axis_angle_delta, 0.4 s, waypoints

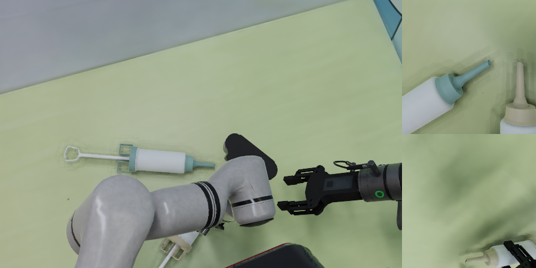R 201 -163 113, 31 71 -63, -70 62 34, 48. L 241 -7 27, 13 16 -98, -84 -50 -19, 42. Camera 125 43 1007, 26 -11 -96, -39 -92 0

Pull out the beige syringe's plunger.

right rotation: 0.01 0.16 -0.99 0.1; gripper: 4.8
left position: 0.1 -0.1 0.5; rotation: -0.25 -0.97 -0.01 0.2; gripper: 5.5
